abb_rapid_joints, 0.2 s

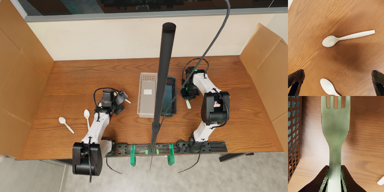R joints 3 96 72 -67 0 -4, 290 -242 101, -4 -1 -100, 11 -99 0, 16. L joints -7 57 32 -20 0 46, 288 224 120, 68 -5 -73, -59 -63 -51, 92. Camera -199 46 985, 51 -1 -86, -3 -100 -1
T_ROB_R: MoveAbsJ [3.1,95.6,72.4,-67.2,-0.1,-4.2], vmax, fine, tool0;
T_ROB_R: g_MoveTo 16.0;
T_ROB_L: MoveAbsJ [-7.3,56.7,31.5,-20.0,-0.4,45.7], vmax, fine, tool0;
T_ROB_L: g_MoveTo 92.0;

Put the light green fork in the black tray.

T_ROB_R: MoveAbsJ [11.6,95.4,83.7,-74.8,-3.5,10.1], vmax, fine, tool0;
T_ROB_R: g_MoveTo 0.0;
T_ROB_L: MoveAbsJ [-8.3,72.6,46.8,-29.6,-1.3,68.8], vmax, fine, tool0;
